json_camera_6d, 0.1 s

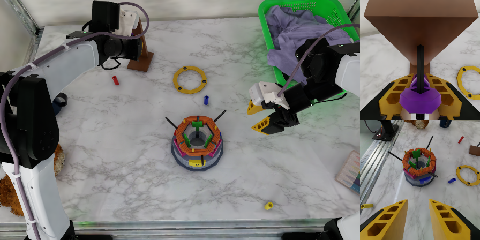R 178 0 630, -70 42 58, -16 -88 45, 36. L -143 -225 798, 21 -26 94, 97 20 -16, 18. Camera 696, -5 -45 -89
{"right": {"position": [0.178, 0.000, 0.630], "rotation": [-0.695, -0.223, -0.684, -0.159, -0.880, 0.448], "gripper": 0.036}, "left": {"position": [-0.143, -0.225, 0.798], "rotation": [0.145, -0.946, -0.289, 0.967, 0.198, -0.162], "gripper": 0.018}}

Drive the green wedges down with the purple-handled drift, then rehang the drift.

{"right": {"position": [0.178, -0.001, 0.630], "rotation": [-0.694, -0.224, -0.684, -0.159, -0.879, 0.449], "gripper": 0.036}, "left": {"position": [-0.144, -0.226, 0.794], "rotation": [0.144, -0.944, -0.296, 0.967, 0.197, -0.159], "gripper": 0.000}}
